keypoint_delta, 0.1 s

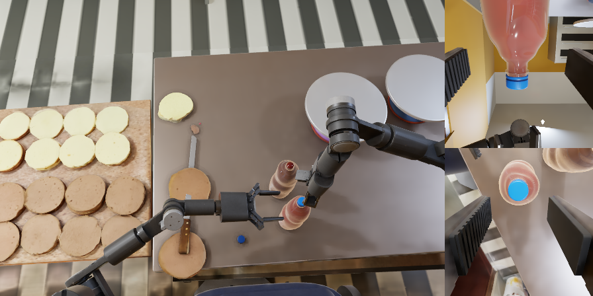R 230 964 289, 0 100 0, 28 0 96, 46. L 170 1085 285, 98 18 7, -7 0 100, 73. Camera 1326, -1 91 41, 100 1 0

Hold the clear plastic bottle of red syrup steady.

R500500500499500496501500504 L501500500501499505501499496
